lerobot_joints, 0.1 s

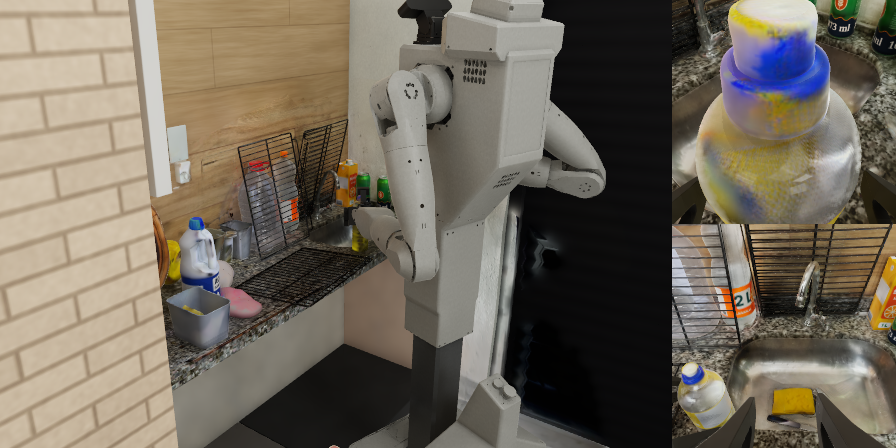R joints 34 -40 10 141 -30 -23 -18, 387 -164 300, 90 31 -32, 33 -95 0, 34. L joints -23 5 -21 -111 -9 20 14, 438 -25 129, 77 -52 -38, -56 -83 -1, 86. Torso joints -109. Base. Camera -1157 1264 850, 76 -56 -34, -59 -81 0
{"right_j1.pos": 34.0, "right_j2.pos": -39.5, "right_j3.pos": 10.4, "right_j4.pos": 140.8, "right_j5.pos": -30.4, "right_j6.pos": -22.7, "right_j7.pos": -18.0, "right_grip.pos": 38, "left_j1.pos": -22.6, "left_j2.pos": 5.1, "left_j3.pos": -20.5, "left_j4.pos": -111.0, "left_j5.pos": -9.5, "left_j6.pos": 19.6, "left_j7.pos": 14.2, "left_grip.pos": 96, "t1.pos": -109.0, "forward.pos": 0.0, "left.pos": 0.0, "turn_left.pos": 0.0}

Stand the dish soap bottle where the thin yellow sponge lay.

{"right_j1.pos": 34.0, "right_j2.pos": -39.5, "right_j3.pos": 10.4, "right_j4.pos": 140.8, "right_j5.pos": -30.4, "right_j6.pos": -22.7, "right_j7.pos": -18.0, "right_grip.pos": 39, "left_j1.pos": -22.8, "left_j2.pos": 5.1, "left_j3.pos": -20.5, "left_j4.pos": -111.4, "left_j5.pos": -9.5, "left_j6.pos": 19.6, "left_j7.pos": 14.2, "left_grip.pos": 98, "t1.pos": -109.0, "forward.pos": 0.0, "left.pos": 0.0, "turn_left.pos": 0.0}
